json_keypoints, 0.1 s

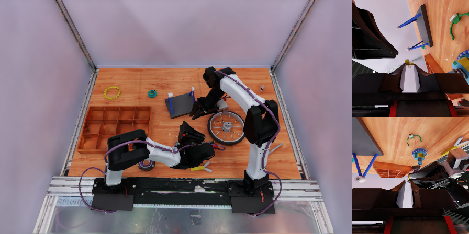R 289 -53 153, -24 42 -88, -90 -43 4, 17. L 253 -9 129, 98 0 -21, -20 36 -91, 26. Camera -181 8 936, 51 3 -86, 2 -100 -2
{"right": {"points": [318.1, -102.6, 258.5, 306.0, -44.8, 152.4, 272.6, -60.8, 154.0]}, "left": {"points": [135.9, -8.5, 154.3, 248.5, -0.1, 107.5, 257.8, -16.9, 149.8]}}

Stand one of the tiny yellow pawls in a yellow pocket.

{"right": {"points": [315.7, -96.8, 255.9, 306.6, -38.1, 150.0, 273.5, -54.0, 150.4]}, "left": {"points": [139.4, -6.1, 163.4, 255.4, 1.4, 132.0, 259.1, -5.1, 150.6]}}
